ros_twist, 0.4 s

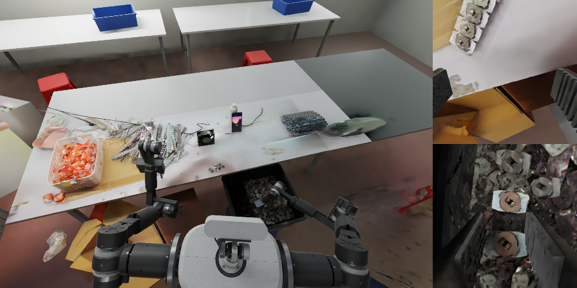R 474 -240 -220, 21 11 -97, 47 -88 0, 29. L 485 429 86, -2 -1 -100, -1 -100 1, 80. Camera -119 50 1163, 63 2 -78, 5 -100 2

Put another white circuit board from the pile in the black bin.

right_twist: {linear: {x: -0.002, y: -0.003, z: -0.003}, angular: {x: -0.01, y: 0.01, z: 0.00}}
right_gripper: {position: 0.026}
left_twist: {linear: {x: 0.000, y: 0.000, z: 0.000}, angular: {x: 0.00, y: 0.00, z: 0.00}}
left_gripper: {position: 0.080}
